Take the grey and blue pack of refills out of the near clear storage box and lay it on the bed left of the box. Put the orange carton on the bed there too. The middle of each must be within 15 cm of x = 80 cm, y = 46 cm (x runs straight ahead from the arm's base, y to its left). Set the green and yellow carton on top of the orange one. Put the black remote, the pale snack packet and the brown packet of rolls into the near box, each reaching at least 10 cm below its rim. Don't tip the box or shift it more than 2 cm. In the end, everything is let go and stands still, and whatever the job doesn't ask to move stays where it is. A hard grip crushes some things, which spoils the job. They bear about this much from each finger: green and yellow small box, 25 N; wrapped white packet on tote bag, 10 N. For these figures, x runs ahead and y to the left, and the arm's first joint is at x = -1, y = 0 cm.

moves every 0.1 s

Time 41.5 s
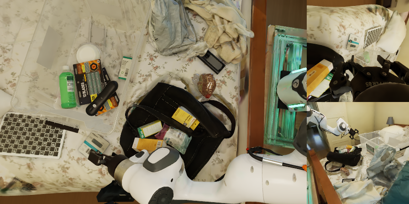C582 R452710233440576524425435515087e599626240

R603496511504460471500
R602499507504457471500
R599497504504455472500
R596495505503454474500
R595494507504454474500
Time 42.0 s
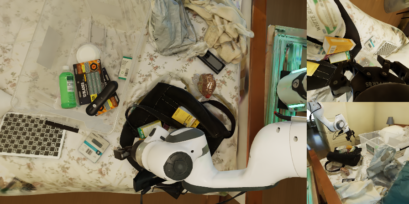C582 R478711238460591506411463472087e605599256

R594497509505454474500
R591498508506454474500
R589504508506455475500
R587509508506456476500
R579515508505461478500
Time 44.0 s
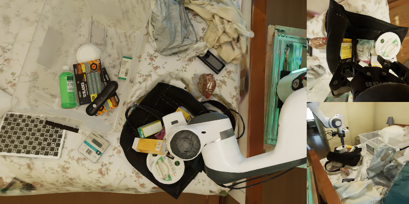C582 R521718244505600502455504411087e612585272

R498502499
R498502499
R498502499
R498502499
R498502499
R498502499
R498502499
R498512499
R499522499
R499531499
R498535498
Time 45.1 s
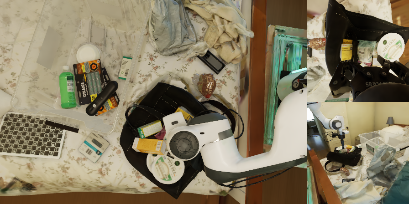C582 R523723245507600503456506410087e610587271

R496531498
R495526497
R495520497498501502500
R495516496498501502500
R494514496497501503500
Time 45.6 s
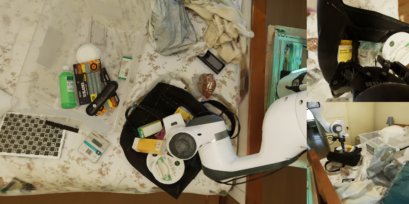C582 R523732245507600504456507410087e606590269

R494514496497501503500
R495515496497501502500
R496516497497501502500
R495517497498501502500
R495517497498501502500
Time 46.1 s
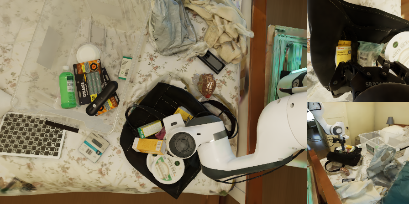C582 R524736245507600504456507411087e604592268

R495512497498501502500
R494508496497501502500
R493504496497501502500
R492502496497501503500
R492501496497501503500
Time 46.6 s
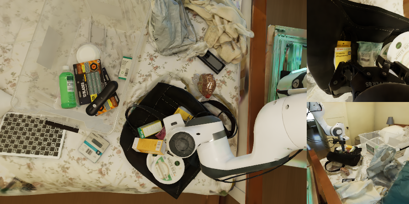C582 R524738245507600504456506411087e603593267

R493501496498501502500
R495502497
R497502498
R497502499
hold
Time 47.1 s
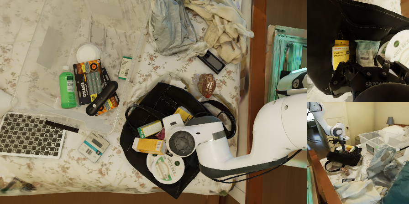C582 R522739244505600502455504411087e603594267

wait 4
R501502501500501500500
R502502502500502500500
R502503503500504500500
R503504504500505500500
R503504504500504500500
R504504504501503500500
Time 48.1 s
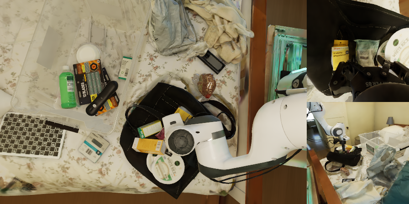C582 R522739244505600501453503412087e602594267

R504504504
R504504504
R504504504501502500483
R504504504501502500483
R505504504501502500486
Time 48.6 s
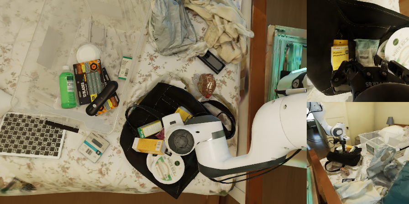C582 R521739244505600501453503412072e602594267

R505503504501502500495
R505502503
R505502503
R506502503
R506502503
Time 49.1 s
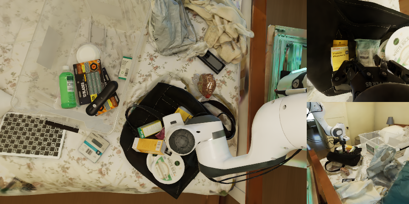C582 R521739245504600501451503413070e602594267

R506502503
R506501503
R506501503
R506501503
R506501503
R506501503
R506501503
R506501503
R506501503
R506501503
R506501503
R506501503
R506501503
R506501503
R506501503
R506501503
R505495503
R505489503
R505483502
R504477502
R504472502
R504468501
R504469500
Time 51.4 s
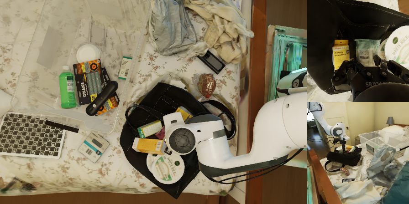C582 R521737245504600501450503413070e603593267

R504473499
R504477499
R504481500
R504482500
R504482500
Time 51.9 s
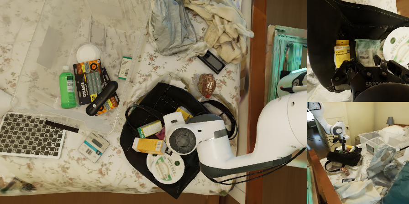C582 R522735245505600501450503413070e605592268

R503483499
R502487499
R501493500
hold
R500502501
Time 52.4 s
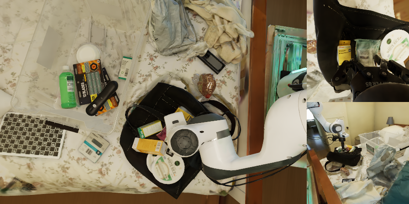C582 R522730245505600501451504413070e607589269

R499504500
R499503500
R498503499
R498503499
R498503499
R498503499
R497503499
R497502499
R497502499
